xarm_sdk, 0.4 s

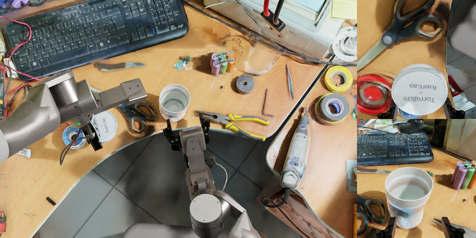R 428 62 57, 88 24 -41, 26 -97 -1, 69. L 391 281 70, 0 0 -100, -88 -48 0, 69. Camera 115 57 1264, 26 2 -97, 7 -100 0
right.set_servo_cartesian([428.4, 61.8, 56.8, -179.1, -65.7, 14.2])
right.set_gripper_position(840)
left.set_servo_cartesian([390.6, 280.6, 70.2, -179.8, 0.1, -61.5])
left.set_gripper_position(831)

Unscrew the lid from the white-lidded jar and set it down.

right.set_servo_cartesian([422.3, 6.5, 64.9, -177.5, -57.9, 6.2])
right.set_gripper_position(850)
left.set_servo_cartesian([390.2, 281.3, 24.9, -180.0, 0.2, -61.4])
left.set_gripper_position(698)
